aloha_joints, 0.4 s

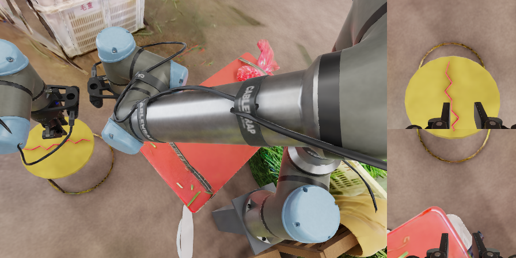R joints -42 -112 -115 -45 90 -33, 451 -64 436, 0 0 -100, 99 -16 0, 30. L joints -100 -109 -121 -40 91 91, 464 146 434, 0 0 -100, -98 20 0, 30. Camera 111 -33 1075, 32 -30 -90, -36 -92 18
[-1.744, -1.897, -2.105, -0.699, 1.591, 1.596, 0.34, -0.741, -1.951, -2.004, -0.787, 1.569, -0.580, 0.34]

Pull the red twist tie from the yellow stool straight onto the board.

[-1.510, -1.954, -2.159, -0.577, 1.586, 1.900, 0.34, -0.637, -2.171, -1.743, -0.829, 1.581, -0.424, 0.35]
